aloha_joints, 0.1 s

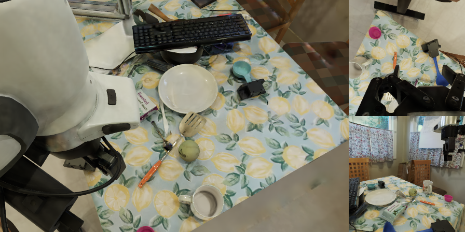R joints 3 -14 -4 -130 6 111 -11, 447 18 313, -11 10 -99, -17 98 12, 83. Camera 462 -176 717, 34 29 -89, 66 -75 0
[0.053, -0.238, -0.064, -2.267, 0.099, 1.930, -0.199, 1.00]

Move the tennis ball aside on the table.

[0.043, -0.118, -0.076, -2.204, 0.078, 1.997, -0.235, 1.00]
